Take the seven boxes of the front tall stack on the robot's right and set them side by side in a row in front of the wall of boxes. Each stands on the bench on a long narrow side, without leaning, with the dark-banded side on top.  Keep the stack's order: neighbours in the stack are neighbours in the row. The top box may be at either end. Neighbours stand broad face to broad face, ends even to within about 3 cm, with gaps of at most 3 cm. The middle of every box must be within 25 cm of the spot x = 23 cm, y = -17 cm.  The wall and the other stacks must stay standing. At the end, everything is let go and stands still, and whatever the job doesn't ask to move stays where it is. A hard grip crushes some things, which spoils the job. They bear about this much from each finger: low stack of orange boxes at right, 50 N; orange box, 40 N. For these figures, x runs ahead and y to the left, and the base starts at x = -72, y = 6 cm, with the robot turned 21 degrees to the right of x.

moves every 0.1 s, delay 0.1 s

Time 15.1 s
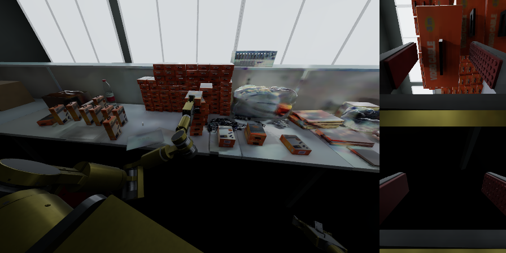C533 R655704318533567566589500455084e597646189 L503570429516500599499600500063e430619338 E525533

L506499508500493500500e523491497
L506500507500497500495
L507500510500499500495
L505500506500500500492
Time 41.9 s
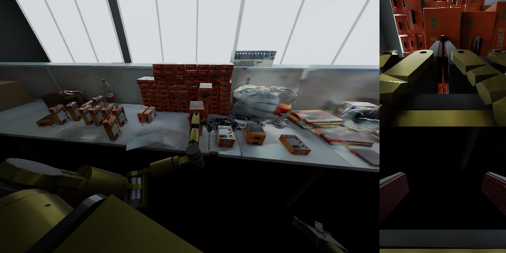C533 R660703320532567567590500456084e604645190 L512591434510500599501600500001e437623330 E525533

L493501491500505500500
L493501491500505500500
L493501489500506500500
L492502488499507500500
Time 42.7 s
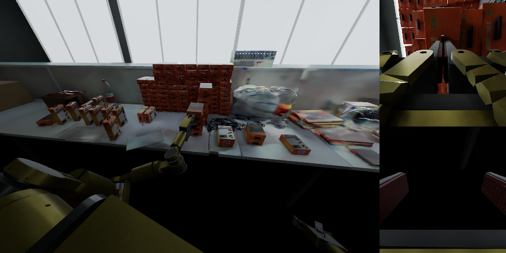C533 R660703320532567567590500456084e604645190 L506591425527500596500600501005e418630328 E525533

L501502499499501500540
L501502500499500500535
L501502502500496500522
L501501503500492500512
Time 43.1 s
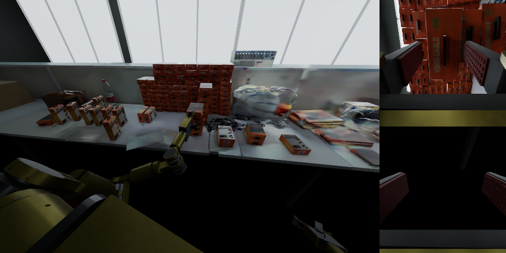C533 R660703320532567567590500457084e604645190 L506591425526500596500600500057e420630327 E525533

L505501507499491500500
L509500510499492499500e534495496
L507499507500495500500e523496497
L506500507500494500500
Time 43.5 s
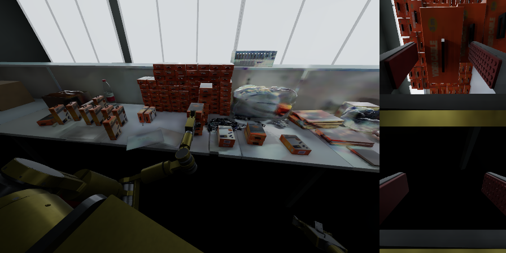C533 R660703320532567567590500456084e604645190 L508592428515500599500600500063e431629326 E525533

L506501510500491500500
L506499507500494500500
L507499508500498500495
L507500511500500500495e502488513
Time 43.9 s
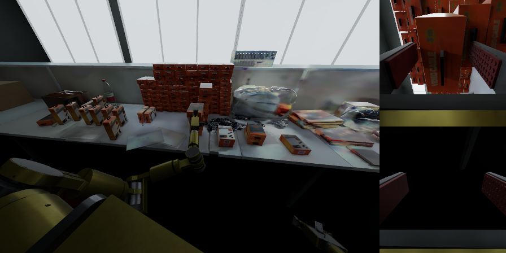C533 R660703320532567567590500456084e604645190 L510592431506500600499600500063e439626326 E525533

L504500506500500500492e499490513
L501498502500500500492
L500499500499500500492
L500500500500500500492
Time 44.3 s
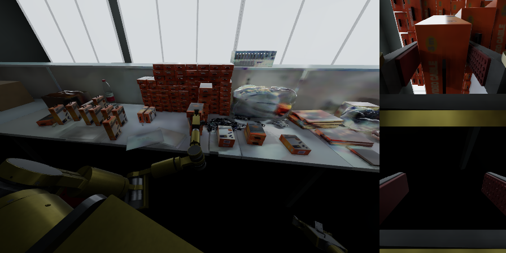C533 R660703320532567567590500456084e604645190 L512592434506500600500600500051e440623329 E525533

L500501500500500500492
L500501500500500500492
L500494500500500500492
L500489500500500500493e502493508
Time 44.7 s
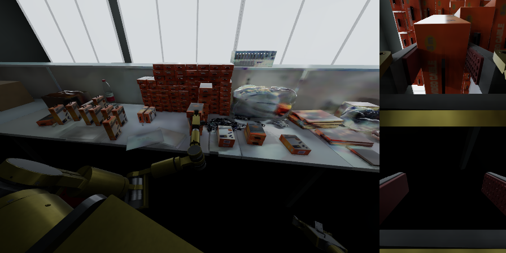C533 R660703320532567567590500456084e604645190 L512592434506500600500600500045e438623330 E525533

L496480500500508499506e478498512
L492473500500517500500
L483477502500519500500
L478482503500518500500
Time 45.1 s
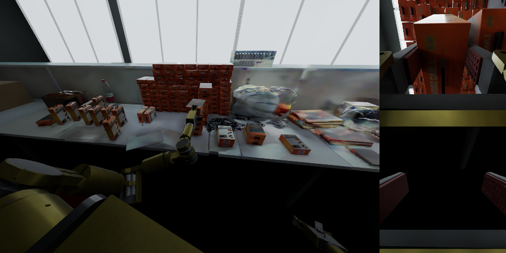C533 R660703320532567567590500456084e604645190 L510583434522500598500600500045e427622335 E525533

L476484504501518500500
L476484505501518500500
L484491504500510500500
L493497502
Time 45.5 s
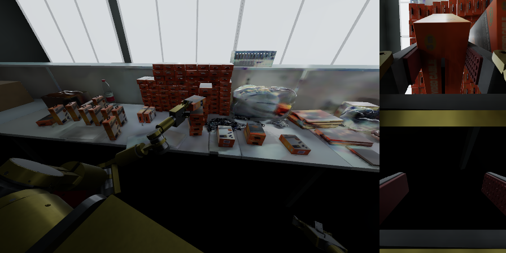C533 R660703321532567567590500457084e604645190 L501577435546500589501600500045e400619339 E525533

hold
hold
hold
L497501506499499498500e501500500
L488506522495497493500e501501499
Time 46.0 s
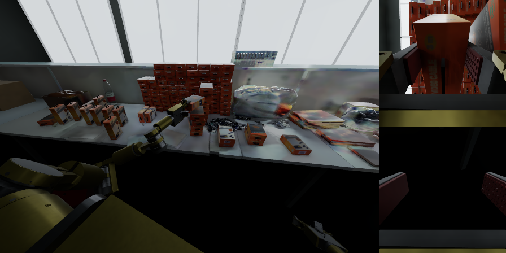C533 R660703320532567567590500456084e604645190 L501577436547500588501600499045e398618340 E525533

L475512544490494486500e502502497
L459518561486492478500e503504496
L442525572483490471500e502505494
L426535577480488465500e503506493
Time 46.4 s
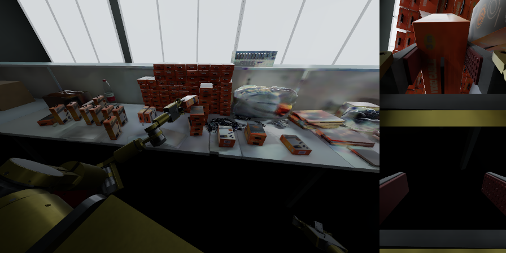C533 R660703320532567567590500456084e604645190 L487583456540504592528595484045e398619338 E525533

L414543573480486460500e505507492
L405549564481485456500e506507491
L404554551483484455500e506507491
L409555536486484458500e506506492
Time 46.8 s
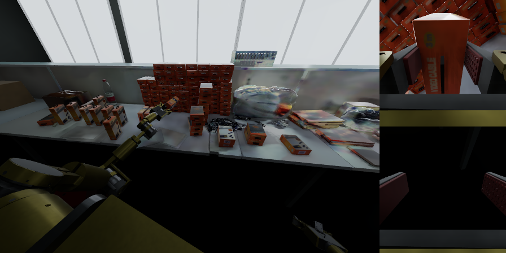C533 R660703320532567567590500456084e604645190 L450602485525511596581552473044e400622335 E525533

L423551523489487464500e506506493
L441541513493490471500e505504495
L465525506496493483500e503503497
L487509502498497494500e501501499
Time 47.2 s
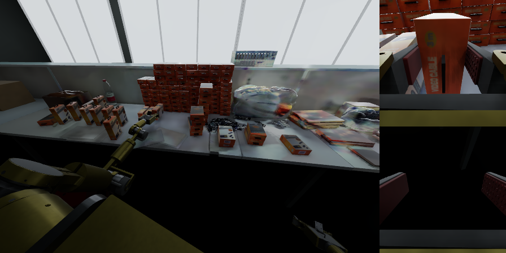C533 R660703320532567567590500456084e604645190 L421622494514515598599504486044e402624332 E525533

L498501500
hold
hold
hold
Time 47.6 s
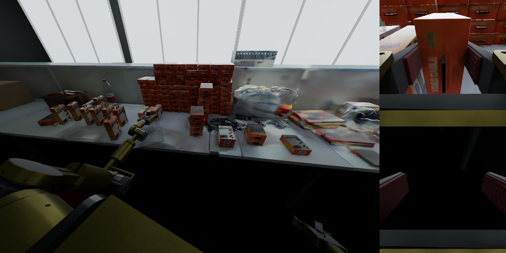C533 R660703320532567567590500456084e604645190 L420623494513516598599501487045e403624332 E525533

hold
L499506500
L498512500501500500500
L498513500
L498514499501501500500
L499511500
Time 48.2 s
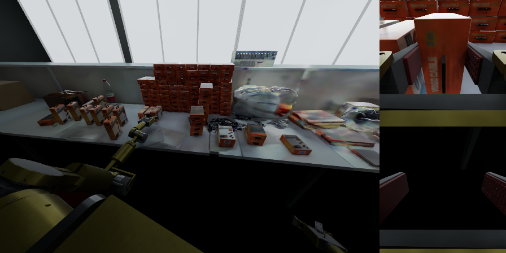C533 R660703320532567567590500456084e604645190 L419627494513514598599500487045e404625331 E525533

L499509500
L499506500
L500504500
L500502500500500501514
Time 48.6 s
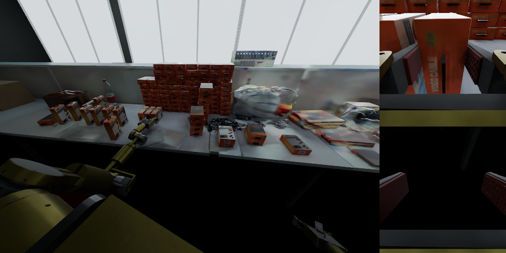C533 R660703320532567567590500456084e604645190 L419630494514514598599500486045e404625331 E525533

L500501499500500500508
hold
hold
L497487480
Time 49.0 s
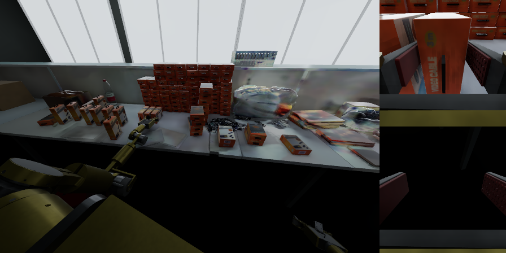C533 R660703320532567567590500456084e604645190 L419630494514514598599500486053e403626330 E525533

L494473460
L494471452500500501495
L494471451500500501495
L509470455500500500492
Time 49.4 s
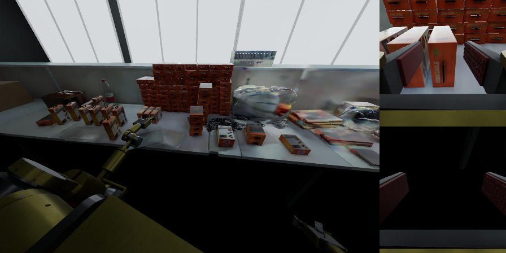C533 R660702320532567567590500456084e604645190 L416619478513514598599501487049e396632320 E525533

L524469460500500500493
L518482478500500499494
L505496494
hold
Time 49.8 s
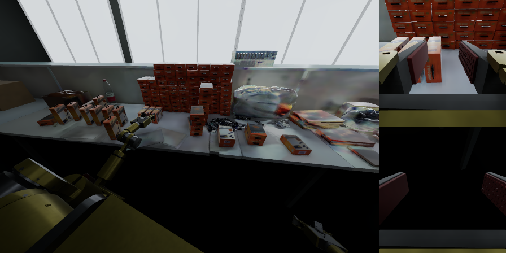C533 R660702320532567567590500456084e604645190 L423609465513513598599500486040e396635313 E525533

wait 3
L505502500500501503500e499500500
L517507497500503509500e501500501
L533513493500505517500e505501501
L548517489500506524500e508502502
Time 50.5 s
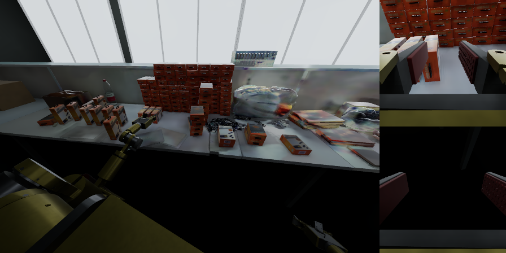C533 R660702320532567567590500456084e604645190 L427611464514515598598510484040e397635313 E525533

L559518485501508530500e511502503
L567515479503510534500e513502503
L571510473505510536500e515503502
L573503467508511537500e516503501
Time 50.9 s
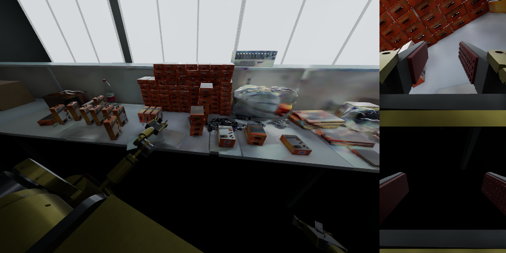C533 R660702320532567567590500456084e604645190 L452619457517520596580554474040e401636314 E525533

L574495461511511536500e516503500
L571487457514510534500e517503500
L566481454515509531500e517502499
L558478453515508527500e516502499
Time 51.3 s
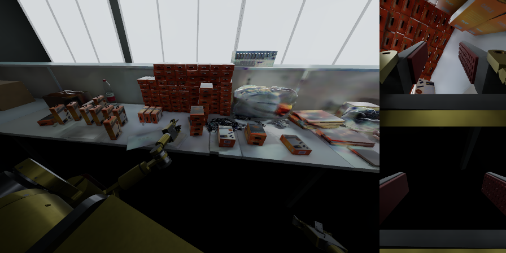C533 R660702320532567567590500456084e604645190 L482615440522513597536591479040e408637315 E525533

L550476455514506522500e515502499
L539477461513505517500e513501499
L529481469510504512500e509501499
L516489482506502507500e506500500
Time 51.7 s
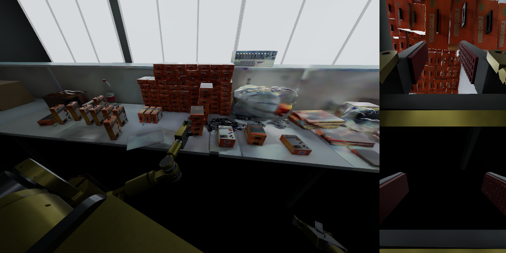C533 R660702320532567567590500456084e604645190 L501605423527502596504600497040e414638314 E525533

L506496493e503500500
hold
hold
hold
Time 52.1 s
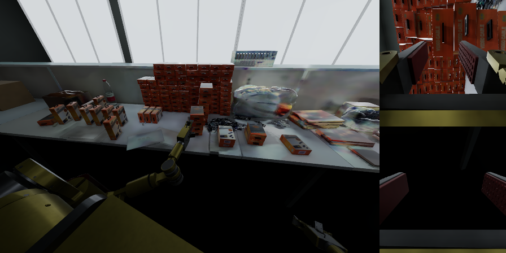C533 R660702320532567567590500456084e604645190 L504604420529499596500600501040e416638314 E525533

hold
L504499505500497500495
L508499510500495499495
L509499511500495499492
L508499511500495500492
L509499511499494500492
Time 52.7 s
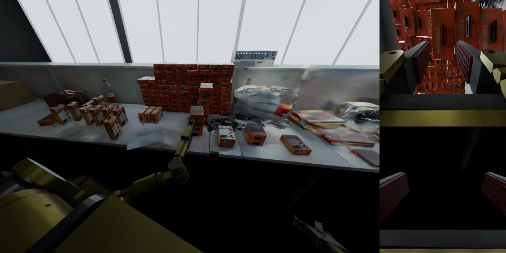C533 R660702320532567567590500456084e604645190 L507604423522499597500600501031e423637315 E525533

L508499509500495500492
L508498508500496499492
L508499510500495500493
L509499511500495500500e518487513
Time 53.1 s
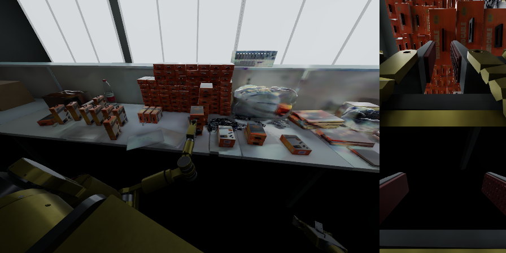C533 R660702320532567567590500456084e604645190 L510603428515500599500600500017e432634317 E525533

L509499511500495499500e517485516
L509498511500495500500
L508498509500496500500
L505498510
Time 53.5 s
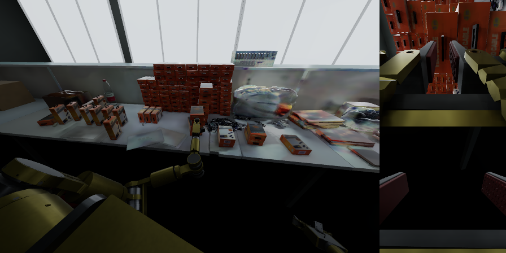C533 R660702320532567567590500456084e604645190 L514604432507500600500600500016e439629322 E525533

L502499513e499489516
L500499514e496489519
L500498508501500501495
L500499502500500500495
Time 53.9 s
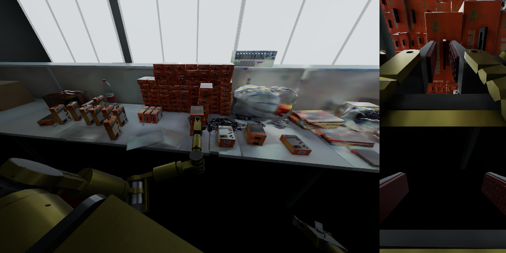C533 R660702320532567567590500456084e604645190 L514603437506500600500600500016e440625326 E525533

L500500500500500500494
L500499500500500500495
L500499500500500500495e497495509
Le497494510
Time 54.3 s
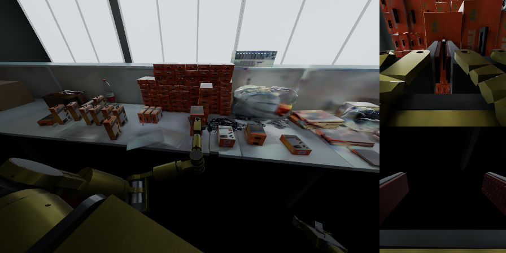C533 R660702320532567567590500456084e604645190 L514603437506500600500600500003e440625327 E525533

L498498495500501500500
L495500489500503500500
L494501487500504500500
L494502487500504500500
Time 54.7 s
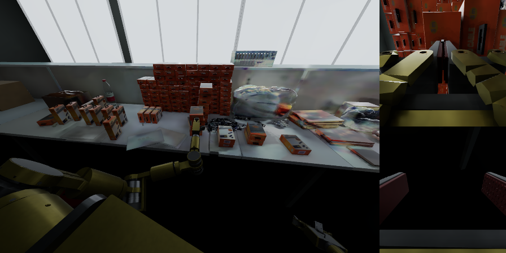C533 R660702320532567567590500456084e604645190 L513603435508500600501600500001e436626328 E525533

L496502490500503500500
L495502490499503500500
L495501488499504500500
L495502487500505500500
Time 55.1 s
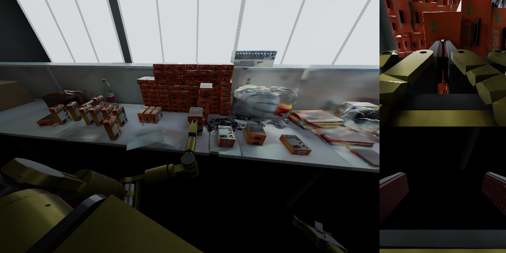C533 R660702320532567567590500456084e604645190 L510603430513500599501600500001e430629326 E525533

L495503487500505500500e484509491
L496503489499503501500e490508490
L498503494499501500540
L501502498500501500540
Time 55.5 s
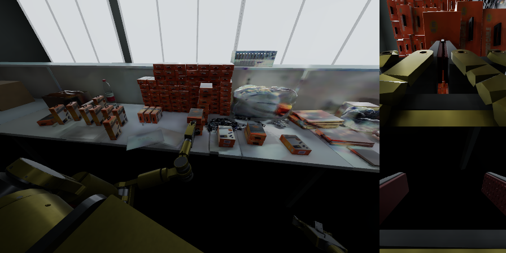C533 R660702320532567567590500456084e604645190 L508603426519500598500600500005e424633322 E525533

L501503499499500500540
L501503499499500500535
L503502500500498500522
L502502503500496500512e515499497
